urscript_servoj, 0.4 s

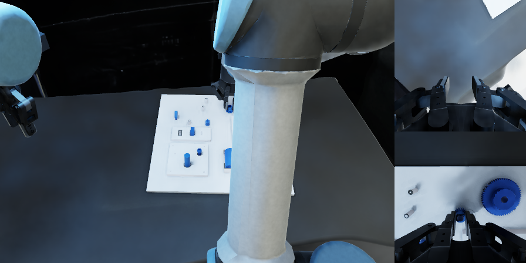R joints -191 -62 104 -132 -90 0, 604 -227 40, 0 0 -100, -19 -98 0, 14. L joints -205 -117 117 -90 -89 18, 328 247 311, 0 2 -100, -69 -72 -2, 36. Camera -124 0 723, 67 -11 -73, -16 -99 0
servoj([-3.3289, -1.0747, 1.8212, -2.3100, -1.5678, 0.0027]) # right
rq_move(212) # right
servoj([-3.5782, -2.0415, 2.0416, -1.5659, -1.5524, 0.3212]) # left
rq_move(147) # left

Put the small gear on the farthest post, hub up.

servoj([-3.3289, -1.0850, 1.8178, -2.2977, -1.5678, 0.0027]) # right
rq_move(255) # right
rq_move(148) # left
